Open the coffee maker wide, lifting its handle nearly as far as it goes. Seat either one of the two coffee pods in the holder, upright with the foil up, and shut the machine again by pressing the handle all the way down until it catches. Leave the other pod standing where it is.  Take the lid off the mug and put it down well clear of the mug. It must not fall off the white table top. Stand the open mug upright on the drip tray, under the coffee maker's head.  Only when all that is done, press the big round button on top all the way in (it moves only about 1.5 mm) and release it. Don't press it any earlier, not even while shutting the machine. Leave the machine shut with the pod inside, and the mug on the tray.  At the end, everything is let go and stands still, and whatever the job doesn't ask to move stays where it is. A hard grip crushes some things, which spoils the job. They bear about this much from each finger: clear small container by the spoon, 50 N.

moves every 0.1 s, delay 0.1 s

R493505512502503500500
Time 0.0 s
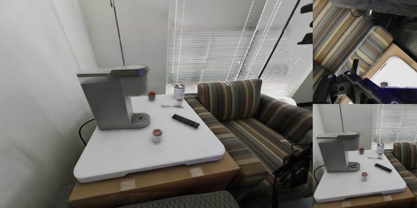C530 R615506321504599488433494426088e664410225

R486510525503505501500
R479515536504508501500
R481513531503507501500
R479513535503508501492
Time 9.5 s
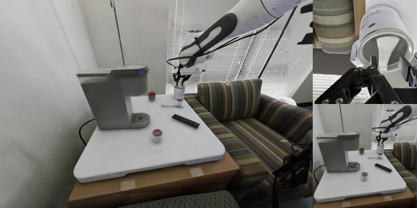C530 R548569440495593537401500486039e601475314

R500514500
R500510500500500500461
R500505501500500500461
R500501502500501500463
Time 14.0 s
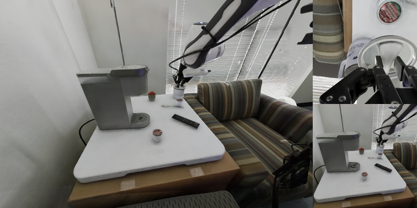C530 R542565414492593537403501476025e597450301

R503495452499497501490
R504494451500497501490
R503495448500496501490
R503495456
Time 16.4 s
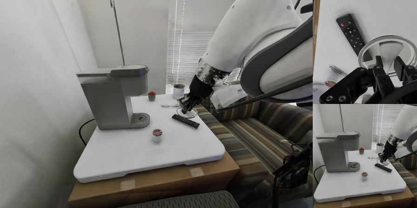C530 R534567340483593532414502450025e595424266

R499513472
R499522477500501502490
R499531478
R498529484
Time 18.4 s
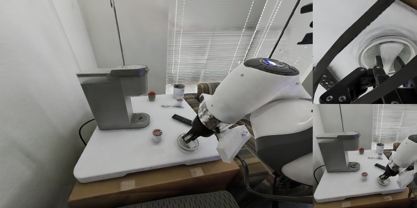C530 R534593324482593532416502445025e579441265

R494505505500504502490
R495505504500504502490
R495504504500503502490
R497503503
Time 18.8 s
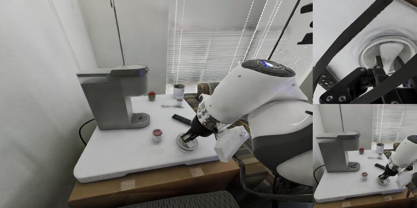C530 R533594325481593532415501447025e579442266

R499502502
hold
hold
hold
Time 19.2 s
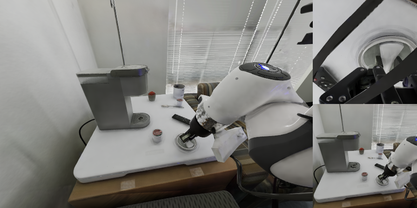C530 R533595326481593532415500448025e578443267

hold
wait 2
R500499499500500500514
R500499499500500500512
R500499499500500500512
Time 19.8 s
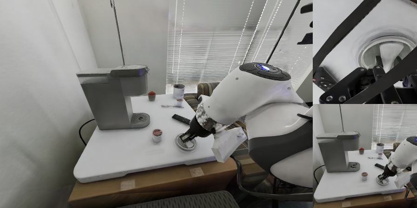C530 R533595326481593532415500448028e578443267

R500499499500500500506
hold
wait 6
R501479501
R501460502
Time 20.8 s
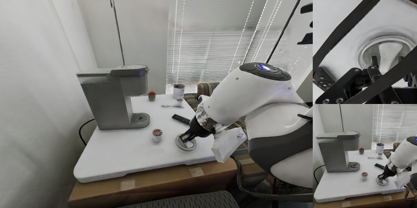C530 R533595326480593532415500448037e578443267

R504448519499498499500
R510443535499495498500
R514454546498492497500
R517467551498491496500
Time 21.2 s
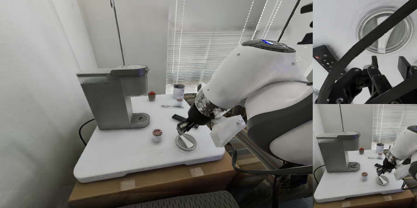C530 R530582331478592533415499448037e585435268

R516480551498490496500
R509490538499492497500
R505494536499491497500
R503496537499491497500
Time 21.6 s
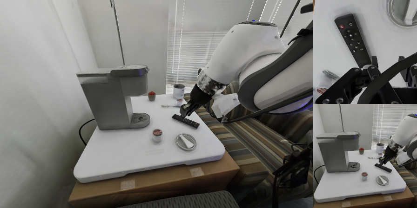C530 R535575346477592531418499443037e596430279

R503495543499490497500
R504495539499492497500
R505495542500492497506
R504497543500491497506
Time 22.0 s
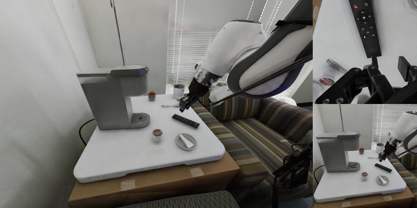C530 R536572356476593529421499438038e602430287

R503497547499490497500
R503501540499491497500
R504501543500492497500
R504502545500491498500
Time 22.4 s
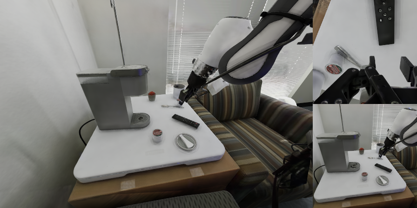C530 R537569366475593527425499434044e608431293

R503502548499491498500
R503503541499492498500
R504502545500492498507
R503502546500491498507
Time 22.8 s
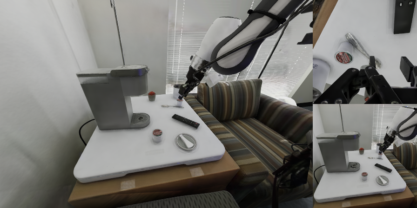C530 R539567379474593525429499430044e614434300

R503501550499491498505
R503502542499492498500
R504502545499492498500
R503503546499492498500
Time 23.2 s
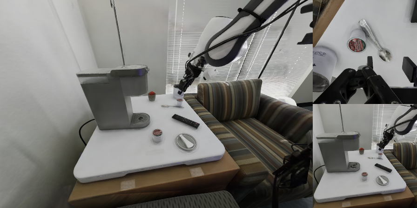C530 R540564390473594523433500426050e618438306

R503502551499491498500
R503503544499493499500
R504503546499493499500
R504503547499493499500
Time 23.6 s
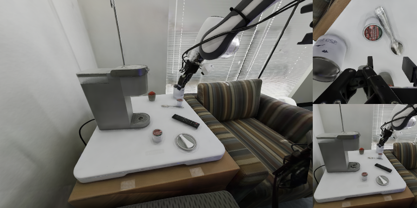C530 R541562402473594522438500422050e621443310

R504502550499492499500
R504503544499493500500
R504504540499494500500
R503506535498495500500
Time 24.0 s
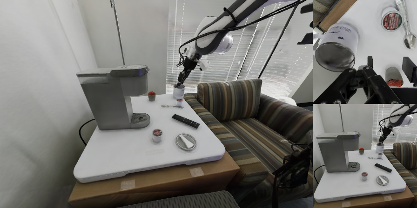C530 R542560414473594520442501418050e622450314

R503506532498495500500
R503505529498495500500
R504506525499496500500
R504506522499496500500
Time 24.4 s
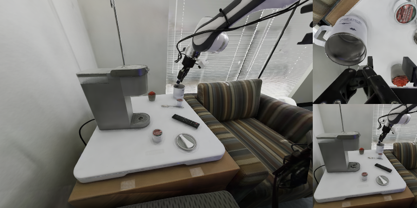C530 R542559421472594519445501416050e622456317

R505507519499497500500
R505507517499497500500
R505507516499497499500
R505507515499497499500
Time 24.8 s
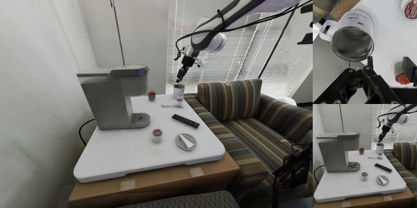C530 R542558425472594518447500415050e622459319

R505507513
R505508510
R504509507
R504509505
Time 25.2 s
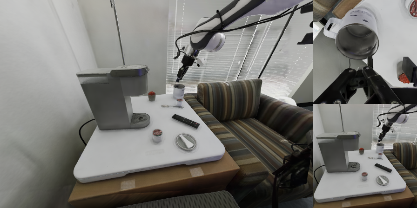C530 R543558427472594518448500415050e621462319

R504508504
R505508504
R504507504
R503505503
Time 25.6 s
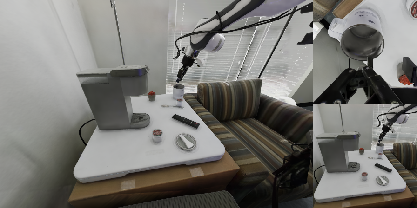C530 R543559428472594517448500414050e621463320

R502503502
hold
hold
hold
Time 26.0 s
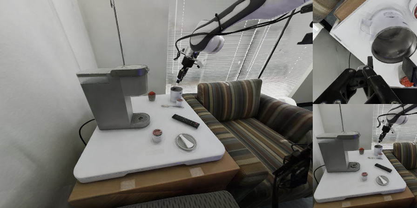C530 R543561429472594517449500414050e621465320

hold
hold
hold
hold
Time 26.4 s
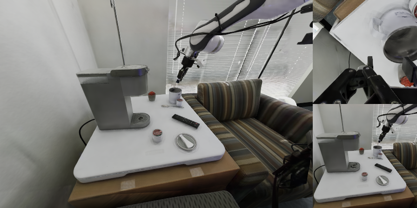C530 R543560429472594517449500414050e621465320

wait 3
R495502486499492498500
R488505473498485495500
R488504474498486496500
R484504468498483495500
R483505463498480494500
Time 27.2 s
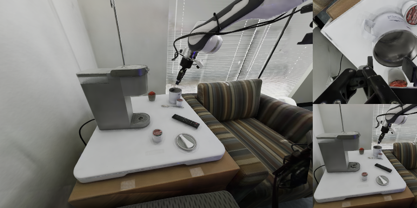C530 R540562424473596512459500409050e619465320

R489503470499484495500
R490506470499483494490
R492509471500482494490
R495507477500485495492
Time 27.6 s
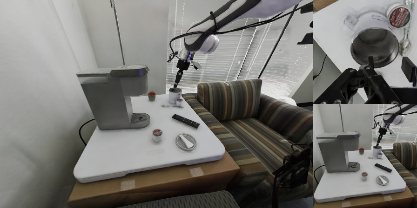C530 R535565415476597505475499403044e617465319

R498513485501491496500
R501517492501495497500
R503520496501497498500
R503517499
